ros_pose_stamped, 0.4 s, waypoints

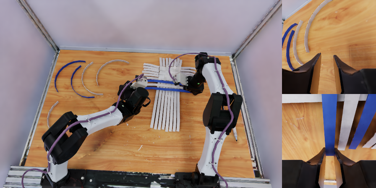R 441 -337 28, -6 14 -99, 99 -10 -7, 14. L 431 52 93, 91 24 -35, -2 -80 -60, 24. Camera 49 -48 855, 41 1 -91, 2 -100 0
right_pose: {position: {x: 0.4407, y: -0.3370, z: 0.0285}, orientation: {x: -0.740, y: -0.668, z: -0.026, w: 0.073}}
right_gripper: {position: 0.0140}
left_pose: {position: {x: 0.4305, y: 0.0522, z: 0.0930}, orientation: {x: -0.801, y: 0.178, z: -0.509, w: 0.260}}
left_gripper: {position: 0.0238}

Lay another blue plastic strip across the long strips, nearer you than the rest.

right_pose: {position: {x: 0.4387, y: -0.3383, z: 0.0269}, orientation: {x: -0.741, y: -0.667, z: -0.022, w: 0.077}}
right_gripper: {position: 0.0000}
left_pose: {position: {x: 0.4235, y: 0.0913, z: 0.0804}, orientation: {x: -0.852, y: -0.022, z: -0.447, w: 0.272}}
left_gripper: {position: 0.0243}
